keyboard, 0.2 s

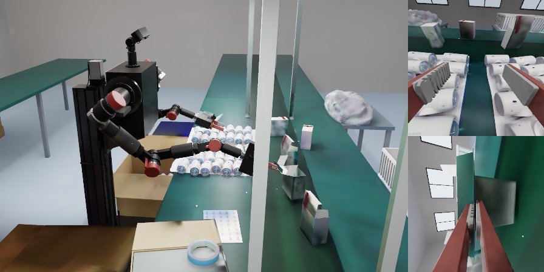R 324 720 1560, 93 32 -18, -33 94 -6, 2. L 106 740 2180, 93 36 -9, -9 -2 -100, 70. Camera 871, 0 34 94, 100 0 0

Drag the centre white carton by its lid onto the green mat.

R> a16 r5 s3 x1
